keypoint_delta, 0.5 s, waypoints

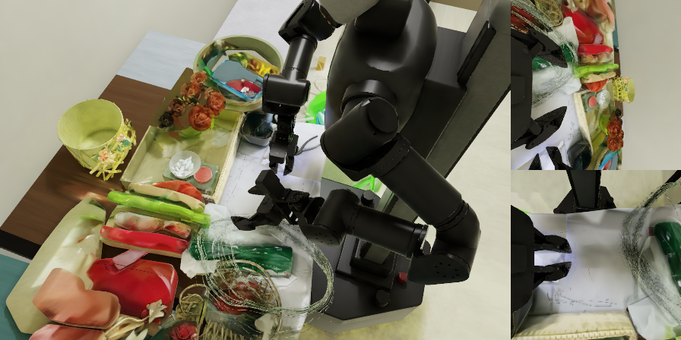R 82 1221 770, -4 99 -15, -96 0 26, 21. L -51 1091 577, -71 59 38, 48 1 87, 92. Camera 1264, 0 84 54, 100 0 0

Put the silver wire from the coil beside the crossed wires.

R561511500504496486494496480
